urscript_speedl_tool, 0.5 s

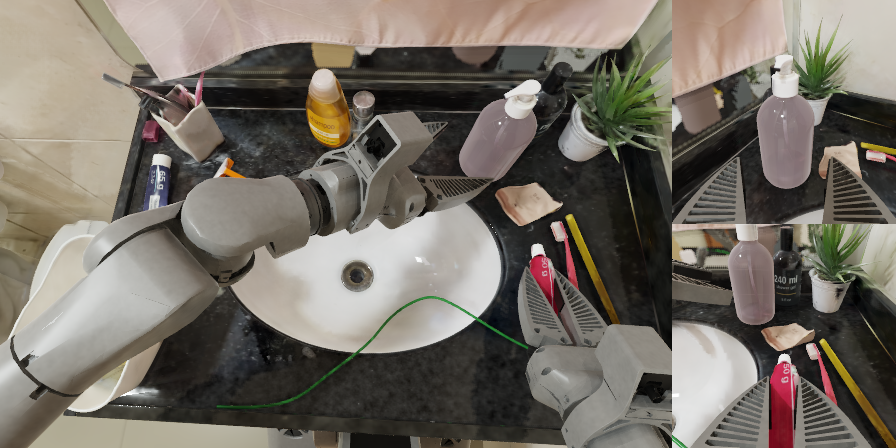R 246 518 100, 6 57 82, 100 0 -8, 26. L 146 471 258, 76 46 46, 52 0 -86, 87. Camera 550, -4 94 33, 100 4 0

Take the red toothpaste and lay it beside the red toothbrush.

speedl(in_tool([-0.007, 0.000, 0.037, 0.00, 0.01, 0.00]), a=5) # right
rq_move(217) # right
speedl(in_tool([-0.003, -0.001, 0.120, 0.00, 0.00, 0.00]), a=5) # left
rq_move(71) # left
